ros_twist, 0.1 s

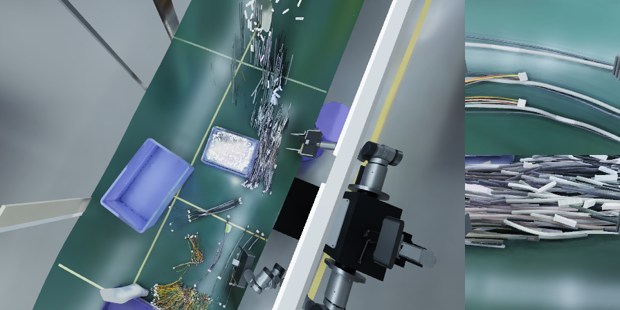R 337 -367 128, 74 3 -67, 3 -100 -1, 92. L 392 401 124, 28 2 -96, 2 -100 -1, 92. Camera 573 20 1331, 6 -13 -99, -92 -39 0

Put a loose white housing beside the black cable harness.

right_twist: {linear: {x: 0.220, y: 0.158, z: 0.066}, angular: {x: -0.04, y: 0.40, z: 0.19}}
right_gripper: {position: 0.092}
left_twist: {linear: {x: 0.000, y: 0.000, z: 0.000}, angular: {x: 0.00, y: 0.00, z: 0.00}}
left_gripper: {position: 0.092}
